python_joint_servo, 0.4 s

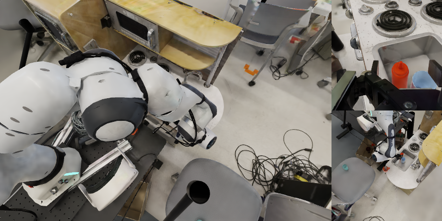R joints -26 65 -13 -94 67 101 20, 507 -151 69, 21 85 -48, 97 -25 -1, 75. Camera 224 -361 888, 30 23 -92, 60 -80 0
arm.servo_j([-0.456, 1.129, -0.226, -1.632, 1.173, 1.761, 0.345])
arm.gripper.move(0.075)

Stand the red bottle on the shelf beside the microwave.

arm.servo_j([-0.445, 1.215, -0.202, -1.572, 1.207, 1.799, 0.320])
arm.gripper.move(0.052)
